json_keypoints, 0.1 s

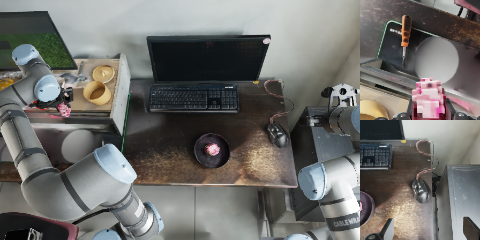R 373 -379 431, 49 1 -87, 1 -100 0, 88. L 512 550 300, 0 0 -100, -33 94 0, 42. Camera -115 5 1292, 49 6 -87, 3 -100 -5
{"right": {"points": [314.6, -379.5, 535.5, 372.6, -325.1, 430.7, 373.8, -432.7, 430.8]}, "left": {"points": [511.8, 550.0, 419.5, 501.6, 578.9, 299.5, 521.9, 520.8, 299.6]}}

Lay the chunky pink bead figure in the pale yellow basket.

{"left": {"points": [603.5, 490.5, 421.3, 600.4, 500.7, 301.3, 606.5, 479.9, 301.3]}}
